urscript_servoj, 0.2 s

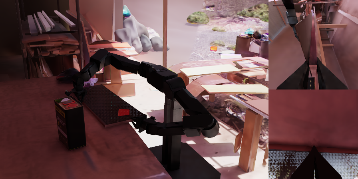R joints -106 30 115 -80 -115 -31 79, 634 -195 23, -8 -3 -100, 22 -98 1, 0. L joints -9 -72 -23 125 -34 15 23, 397 186 9, 42 -91 0, 0 0 -100, 18. Torso joints 180. Base. Camera 1009 1716 808, -35 -87 -34, -93 38 0
servoj([-1.8488, 0.5204, 2.0094, -1.3910, -2.0067, -0.5467, 1.3830]) # right
rq_move(255) # right
servoj([-0.1641, -1.2647, -0.4065, 2.1783, -0.5968, 0.2659, 0.4068]) # left
rq_move(208) # left
set_torso([0.180])
set_base([0.000, 0.000, 0.0000])

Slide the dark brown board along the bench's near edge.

servoj([-1.8488, 0.5150, 2.0091, -1.3616, -2.0067, -0.5308, 1.4087]) # right
servoj([-0.1672, -1.2598, -0.4065, 2.1748, -0.6039, 0.2671, 0.3948]) # left
rq_move(255) # left
set_base([0.000, 0.000, -0.0004])
